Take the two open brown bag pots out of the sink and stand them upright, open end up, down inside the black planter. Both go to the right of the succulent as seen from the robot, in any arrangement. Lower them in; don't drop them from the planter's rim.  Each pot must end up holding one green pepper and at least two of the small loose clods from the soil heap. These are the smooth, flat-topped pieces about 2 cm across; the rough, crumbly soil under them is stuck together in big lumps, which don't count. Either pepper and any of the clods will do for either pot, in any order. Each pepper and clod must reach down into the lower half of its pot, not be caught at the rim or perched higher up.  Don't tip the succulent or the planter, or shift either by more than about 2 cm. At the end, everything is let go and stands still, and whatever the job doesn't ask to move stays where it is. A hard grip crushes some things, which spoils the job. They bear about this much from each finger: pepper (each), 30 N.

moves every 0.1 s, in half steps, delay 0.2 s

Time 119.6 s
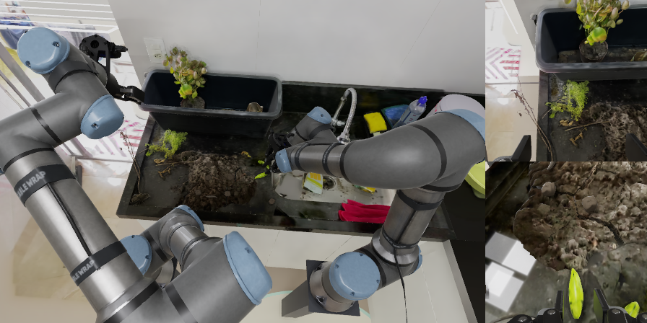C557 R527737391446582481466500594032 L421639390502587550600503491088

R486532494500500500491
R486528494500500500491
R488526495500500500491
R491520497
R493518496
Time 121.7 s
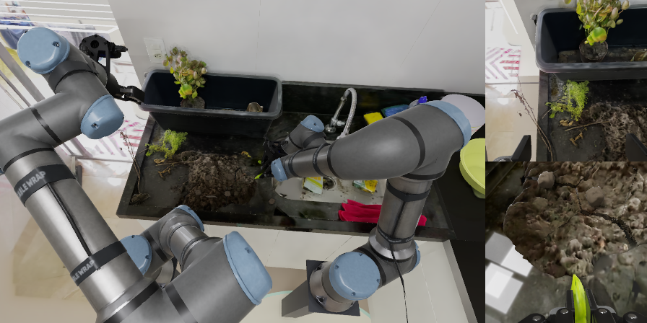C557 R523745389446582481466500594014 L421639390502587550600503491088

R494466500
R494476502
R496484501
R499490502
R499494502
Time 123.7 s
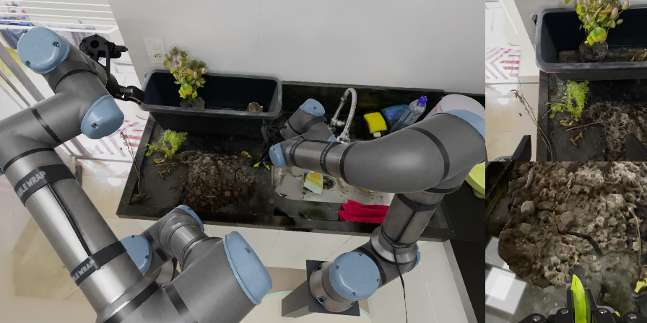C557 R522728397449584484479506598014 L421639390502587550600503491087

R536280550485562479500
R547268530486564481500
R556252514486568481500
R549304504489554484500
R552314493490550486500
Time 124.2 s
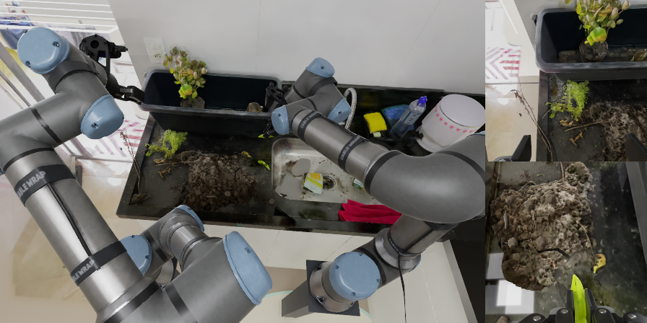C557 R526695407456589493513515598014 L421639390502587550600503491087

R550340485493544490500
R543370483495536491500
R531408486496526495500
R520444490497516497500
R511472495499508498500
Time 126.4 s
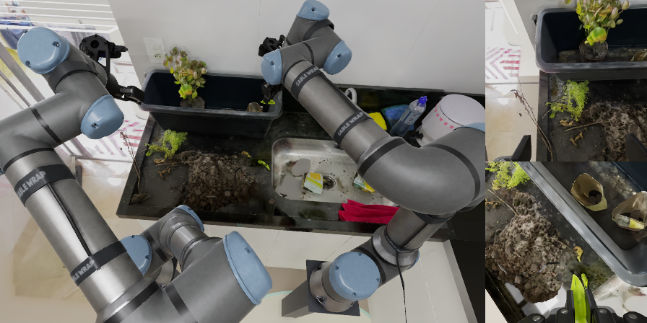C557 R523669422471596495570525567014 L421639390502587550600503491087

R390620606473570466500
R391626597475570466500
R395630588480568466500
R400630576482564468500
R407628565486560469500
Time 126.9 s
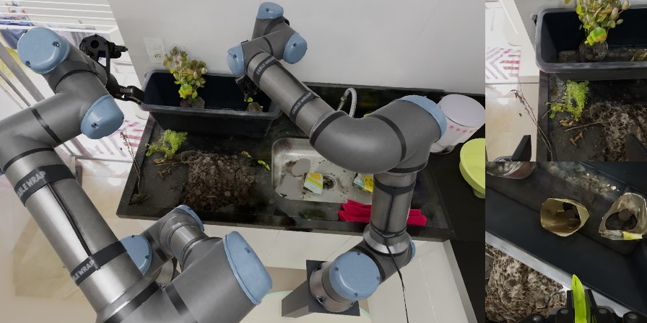C557 R507685438484598488592519533014 L421639390502587550600503491087

R418620554489552472500
R429606542491546476500
R443590532494536479500
R459568523495526485500
R472546512497516490500
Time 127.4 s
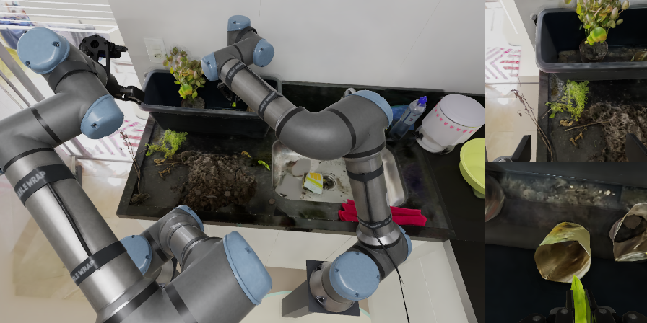C557 R494702448495599484600506503014 L421639390502587550600503491087

R483530507498510494500
R490518503499504496500
R494512502
R496508499
R498506499
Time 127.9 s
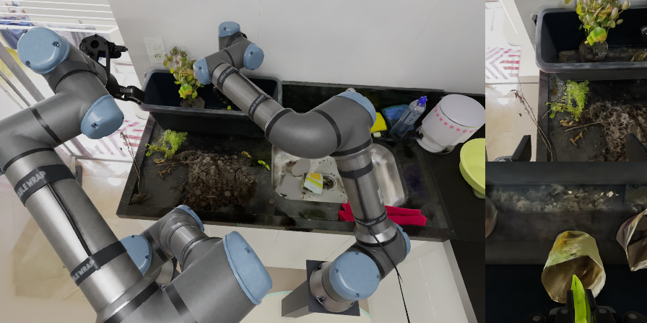C557 R490708450499599483600500494014 L421639390502587550600503491087

R498506499
R499504498
hold
hold
hold
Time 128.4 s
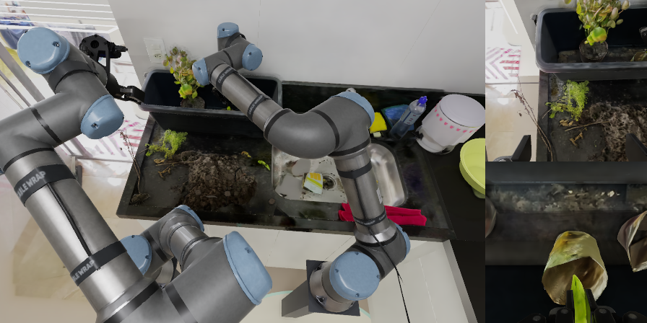C557 R490709450499599483600500494014 L421639390502587550600503491087

hold
R501532502
R499590502500496500500
R500620500
R500606500
R500576500
R500544500
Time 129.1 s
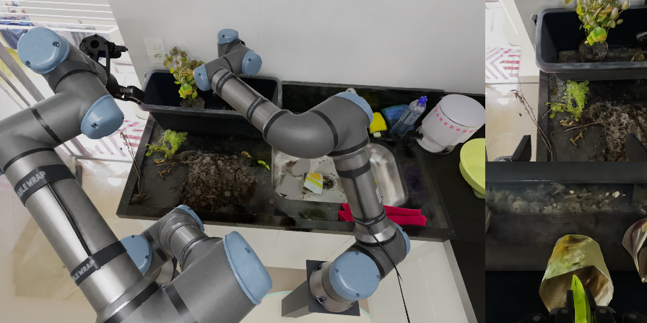C557 R490717450499599483600500495014 L421639390502587550600503491087

R500522500
R500512500
R500506500
hold
hold
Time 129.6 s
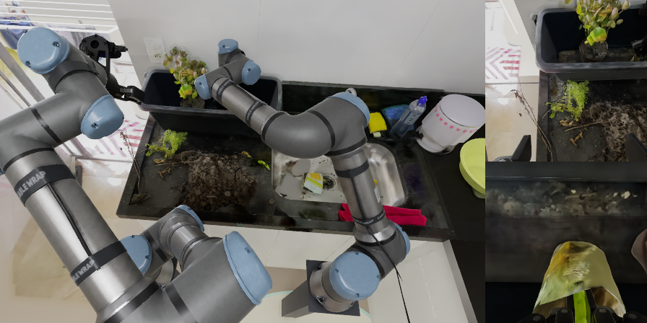C557 R490724450500599483600500496014 L421639390502587550600503491087

hold
hold
R500498500500500500508
R500498500500500500508
R500498500500500500508
R500498500500500500508
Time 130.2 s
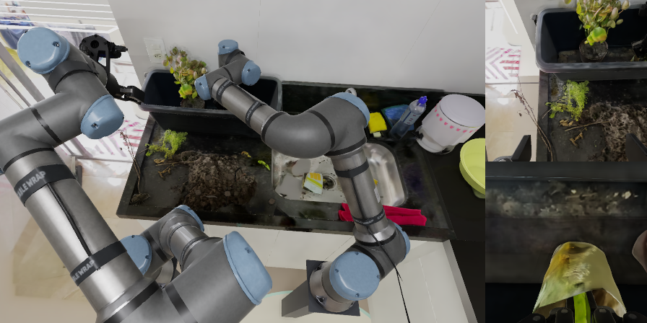C557 R490725450500599483600500496014 L421639390502587550600503491087

hold
hold
hold
hold
hold
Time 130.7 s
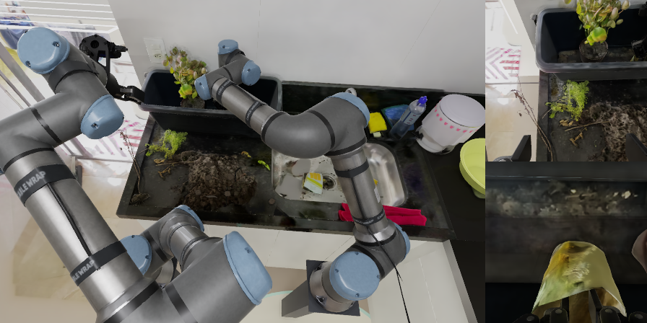C557 R490725450500598483600500496022 L421639390502587550600503491087

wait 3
R500488500
R500476500
R500464500
R500454500
R500450500
R500450500
R500452500500500500515
R500454500500500500515
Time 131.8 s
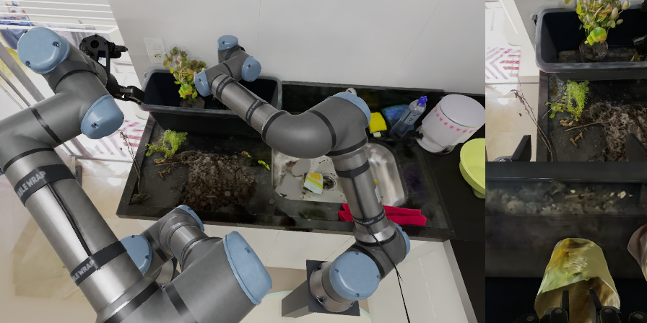C557 R490720450500598483600499496022 L421639390502587550600503491087

R500466500500500500515
R500476500501500502515
R500484500
R500490500
R500494500
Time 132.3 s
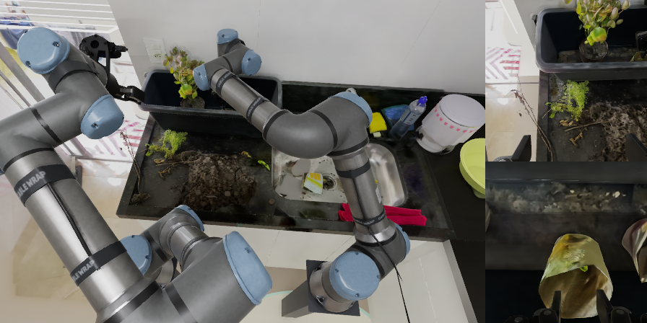C557 R490715450500598483600499496038 L421639390502587550600503491087

hold
hold
hold
hold
hold
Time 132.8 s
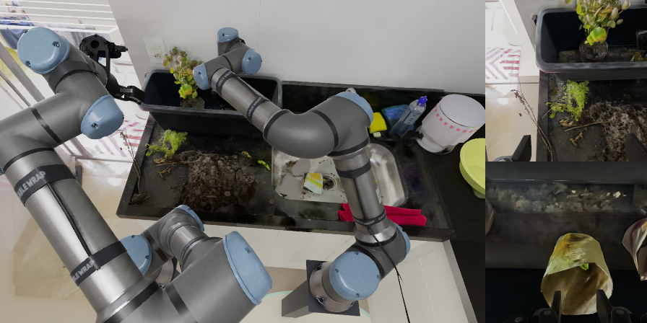C557 R490714450499599483600500496038 L421639390502587550600503491087

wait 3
R501496498500498500500
R505482496506492505500
R510462491512482511500
R519436486520470519500
R529412477531460526500
R539394463539450532500
R552380449548442536500
R563372433556434535500
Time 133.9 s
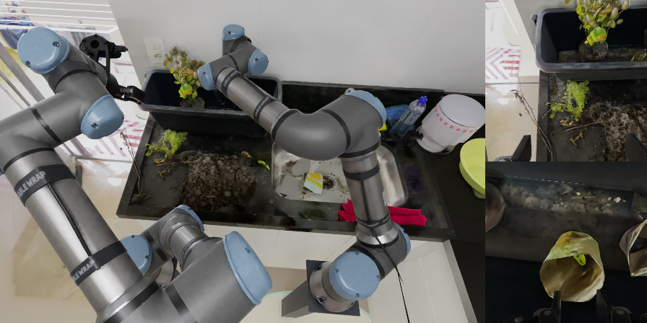C557 R492707449494599490600507507038 L421639390502587550600503491087

R573370417562430534500
R583376402567430530500
R589386392568430526500
R593400385569436521500
R589416386566440518500
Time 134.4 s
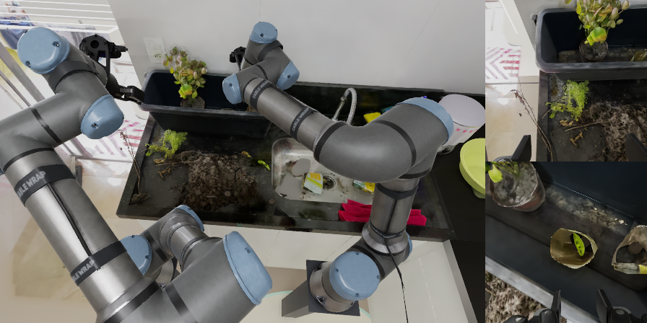C557 R501688439475596513589517543038 L421639390502587550600503491087

R582432392560450513500
R571448408551458510500
R552464430540470507500
R534480454526480503500
R519490473515490502500
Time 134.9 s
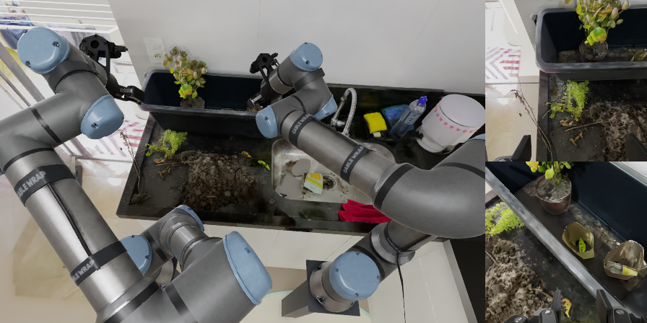C557 R514675423460585533571506571038 L421639390502587550600503491087

R510496484506494500500
R504498493
R501500498
R501500498
hold
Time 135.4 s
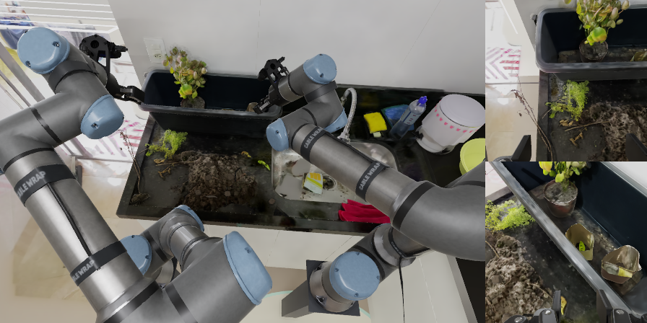C557 R517673418456582538566500575038 L421639390502587550600503491087

hold
R500510500
R499538504
R501578504
R503626503
R509670495
R520702484
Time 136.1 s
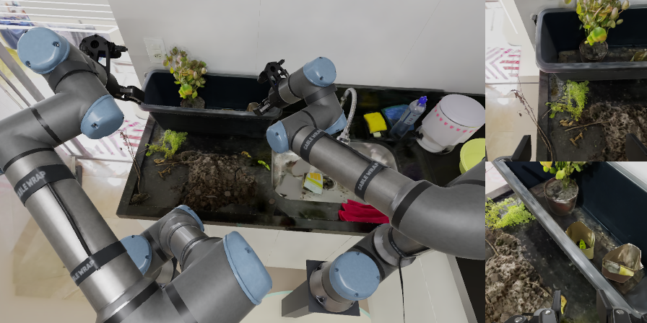C557 R517677418456582537565500576038 L421639390502587550600503491087

R530722468
R543728449
R553718434
R558698422
R559670420
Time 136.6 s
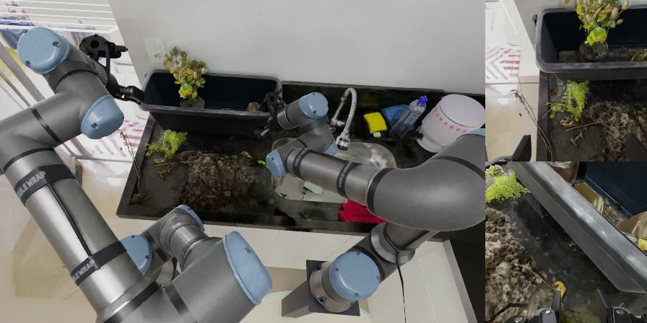C557 R521707415456582537565500576038 L421639390502587550600503491087

R555636425
R542598439
R530562460
R518536476
R509518487
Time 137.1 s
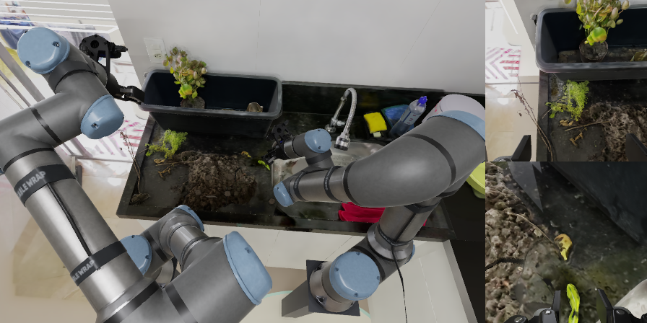C557 R529731405456582537565500576038 L421639390502587550600503491087

R505510494
R501504498
hold
hold
hold
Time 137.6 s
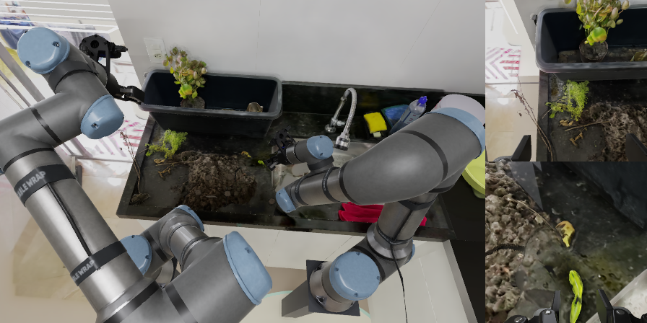C557 R530734402456582537565500576038 L421639390502587550600503491087

hold
R495512506
R492522509
R487530512
R486536515
R483536513
R483536513
R485532513
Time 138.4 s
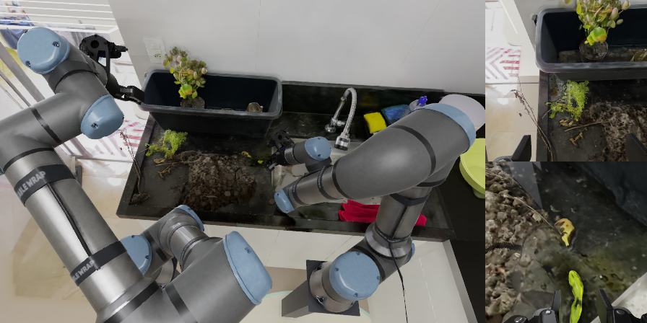C557 R529737403457582537566501575038 L421639390502587550600503491087

R485530513502502499489
R486528510502502499489
R486524510500500500489
R490518507
R492516507
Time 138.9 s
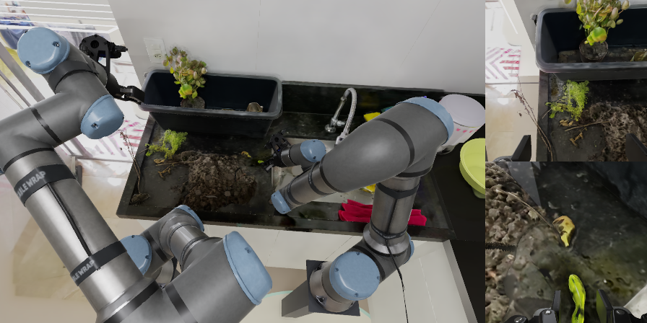C557 R527743405457582538566500575033 L421639390502587550600503491087

R492514507
R493510504500500500488
R495506504500500500488
R497502503502500499488
hold
